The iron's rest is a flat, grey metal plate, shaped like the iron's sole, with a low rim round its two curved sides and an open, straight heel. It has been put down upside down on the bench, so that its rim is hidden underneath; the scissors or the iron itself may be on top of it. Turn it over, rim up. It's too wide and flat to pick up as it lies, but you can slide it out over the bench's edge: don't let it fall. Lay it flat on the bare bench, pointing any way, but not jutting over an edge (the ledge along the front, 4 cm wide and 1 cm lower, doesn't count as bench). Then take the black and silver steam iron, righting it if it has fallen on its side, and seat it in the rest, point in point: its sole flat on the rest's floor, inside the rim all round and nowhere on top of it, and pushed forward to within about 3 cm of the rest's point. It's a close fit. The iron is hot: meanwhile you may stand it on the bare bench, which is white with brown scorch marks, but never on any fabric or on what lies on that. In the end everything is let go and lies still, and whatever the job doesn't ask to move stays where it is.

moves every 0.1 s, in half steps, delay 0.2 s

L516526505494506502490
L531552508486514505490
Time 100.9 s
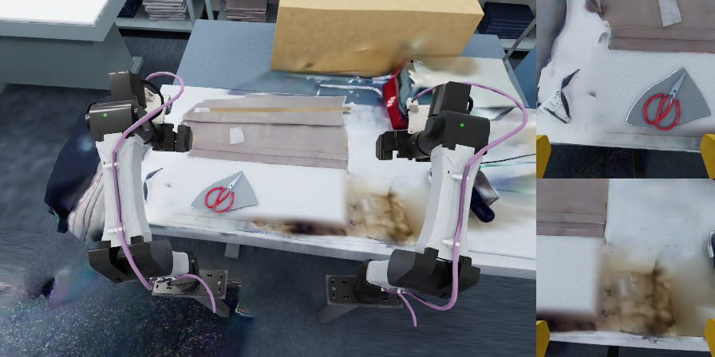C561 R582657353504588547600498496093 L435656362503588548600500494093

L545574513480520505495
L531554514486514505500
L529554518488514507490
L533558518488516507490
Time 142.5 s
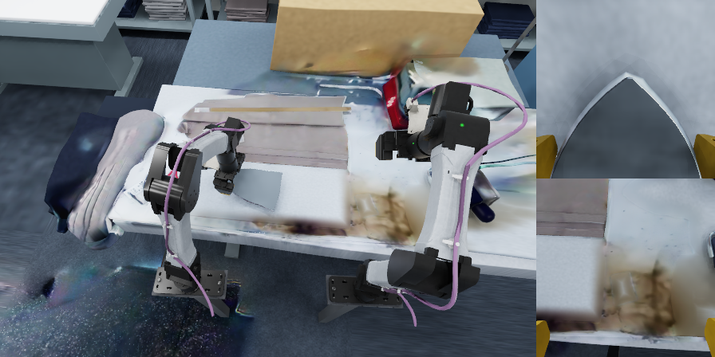C561 R582657353504588547600498496093 L468728374502600504527496596084

L558526504492550504490
L560528502490550505490
L560528504490550505490
L560530502490552507490
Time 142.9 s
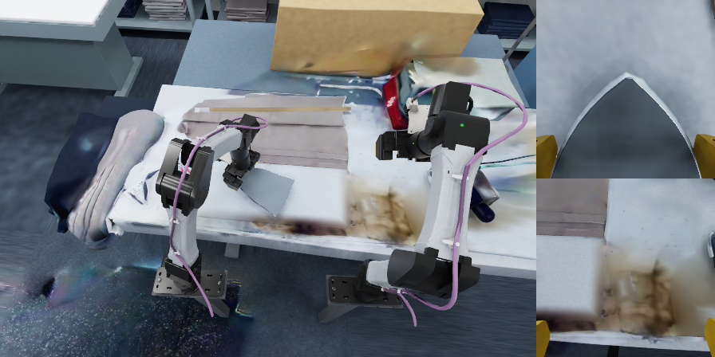C561 R582657353504588547600498496093 L479727377502600504552495585084

L562530498492552506490
L562530496490552507490
L562532496490552507490
L560532496490550507490
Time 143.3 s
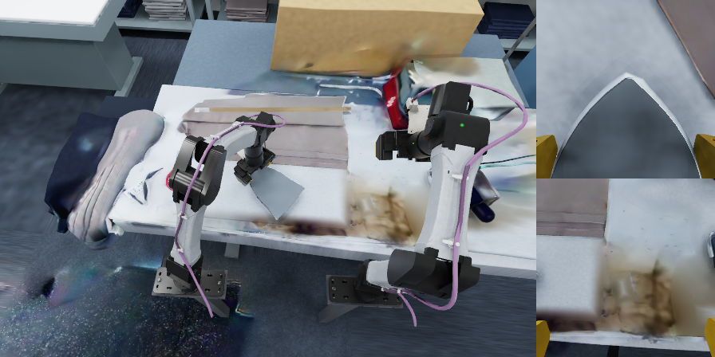C561 R582657353504588547600498496093 L490727380503600503571496570084

L560534492492550506490
L559534488491552509490
L561534486493552508490
L561534486493552508490
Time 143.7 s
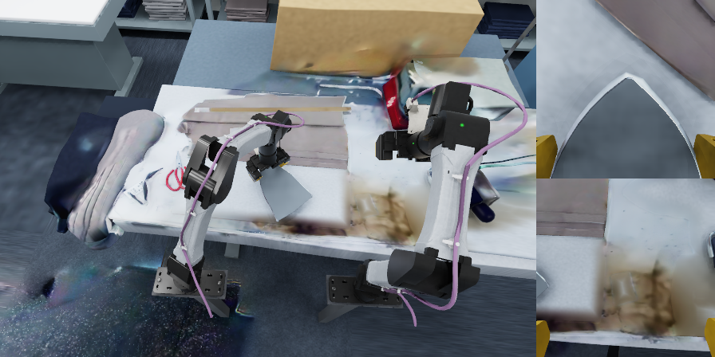C561 R582657353504588547600498496093 L501727381503600503586496551084

L557536482491550509490
L555538481491550509490
L555538479491550509490
L552540473491550509490
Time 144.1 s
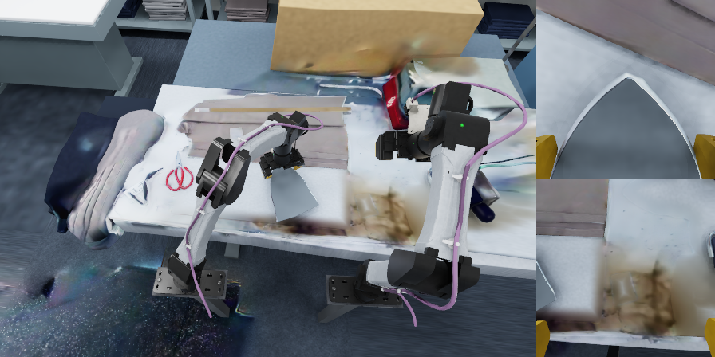C561 R582657353504588547600498496093 L512727381503600503596496529084

L552540471493548508490
L548540465493546508490
L544540461493544510490
L537540458493540510490
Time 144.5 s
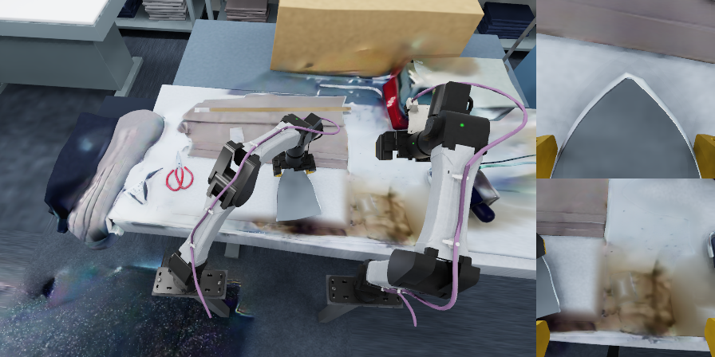C561 R582657353504588547600498496093 L522727378503600502600497507084

L531542454493536508490
L521542451493530508490
L513542451495524508490
L505542454495518508490
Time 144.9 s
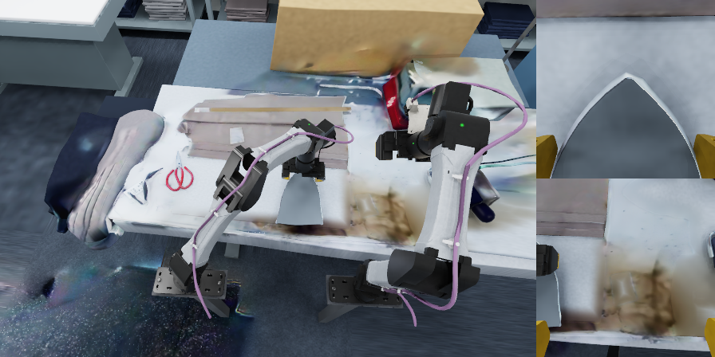C561 R582657353504588547600498496093 L529726373503600502599498489084

L502536468496512506490
L507520482500510500490
L509512487504508498490
L509510483504508498490
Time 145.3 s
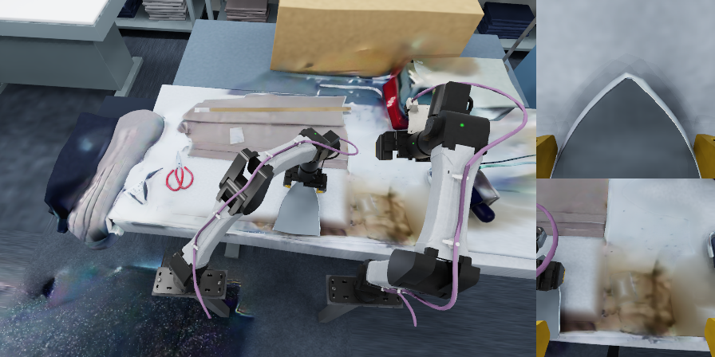C561 R582657353504588547600498496093 L529731366498600497598501481084

L511504479504508498490
L515500481506510496490
L515500483506508496490
L511502489504508496490
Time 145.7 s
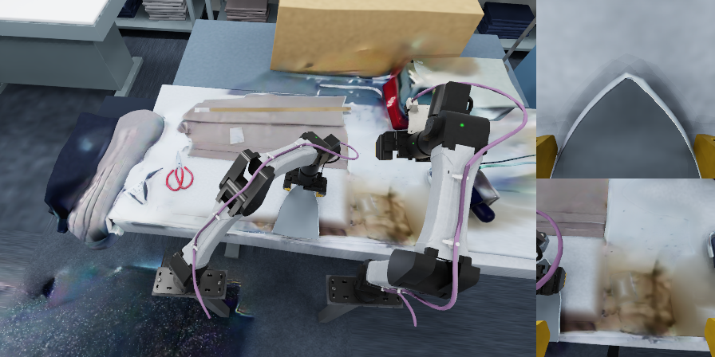C561 R582657353504588547600498496093 L529732363497600497598502479084

L510504495504506496490
L508504497504504498490
L506504498504504498490
L506504498
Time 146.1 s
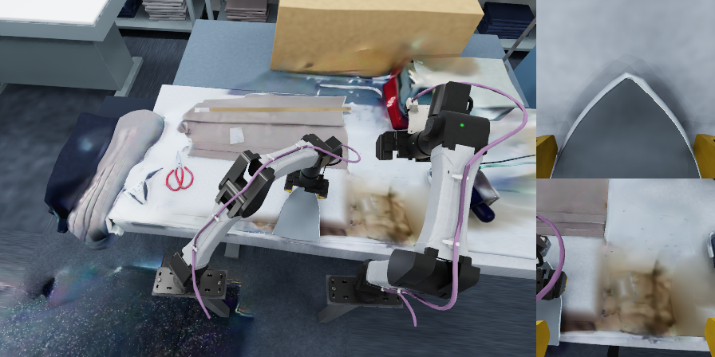C561 R582657353504588547600498496093 L530732362498600497597502478084

L506504498
L506502498
L506500500
L504500502
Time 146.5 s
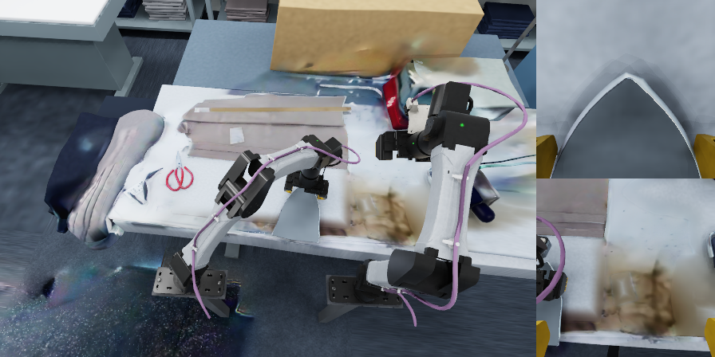C561 R582657353504588547600498496093 L530732361498600498597501477084

hold
hold
hold
hold
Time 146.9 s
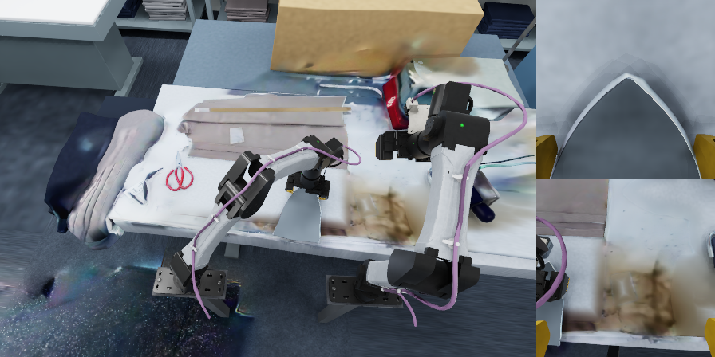C561 R582657353504588547600498496093 L531732361499600499597500476084

L495502490
L493504484
L495504480
L501502488
L503502490
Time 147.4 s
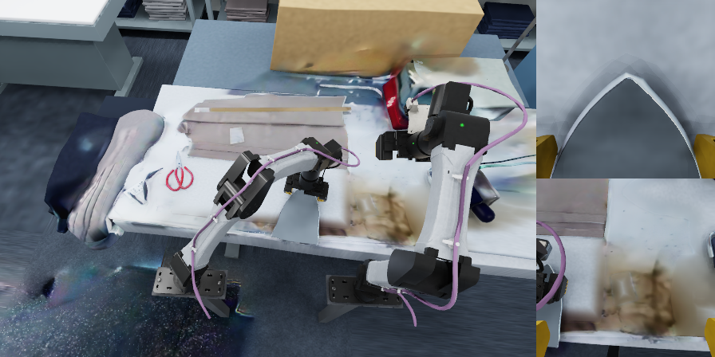C561 R582657353504588547600498496093 L530732360499600498597501476084

L501504488
L499504484
L499504484
L501502492
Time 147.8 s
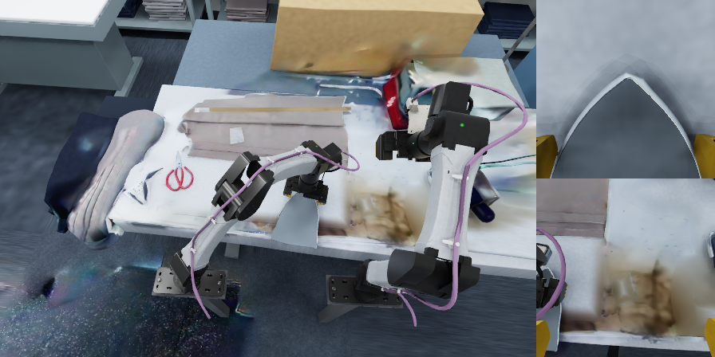C561 R582657353504588547600498496093 L529733358499600498597501474084

L504500498
L504500502502494498514
L502500502500494500509
L502500500500494500507
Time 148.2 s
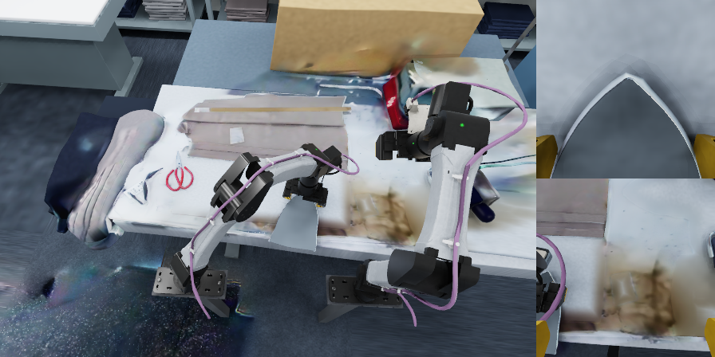C561 R582657353504588547600498496093 L529733355499600498596501473084

hold
hold
hold
hold
